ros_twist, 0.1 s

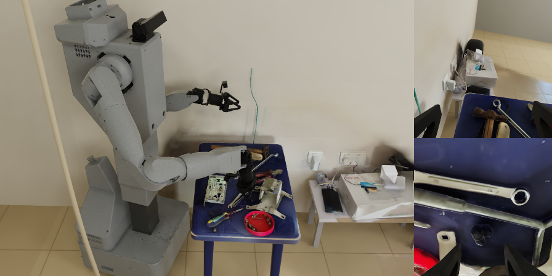R 600 -78 39, 17 -1 -98, 7 100 0, 43. L 434 308 271, 94 27 -21, 31 -93 19, 89. Camera 860 -1457 1302, -26 78 -56, 95 32 0

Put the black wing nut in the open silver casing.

right_twist: {linear: {x: 0.012, y: 0.012, z: -0.038}, angular: {x: -0.02, y: -0.03, z: 0.15}}
right_gripper: {position: 0.045}
left_twist: {linear: {x: 0.000, y: 0.000, z: 0.000}, angular: {x: 0.00, y: 0.00, z: 0.00}}
left_gripper: {position: 0.089}
